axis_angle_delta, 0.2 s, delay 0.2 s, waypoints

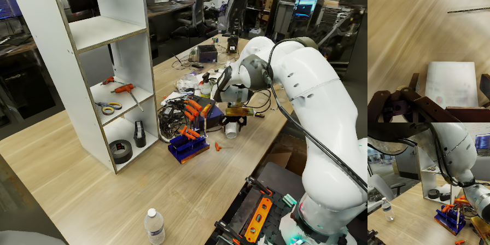R 475 -388 43, -15 14 -98, 77 63 -3, 76. Camera 99 461 855, 50 -58 -65, -75 -66 0

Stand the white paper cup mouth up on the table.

position: 2.4 -2.6 -0.7; rotation: 0.19 -0.84 -0.51 1.6; gripper: 7.7
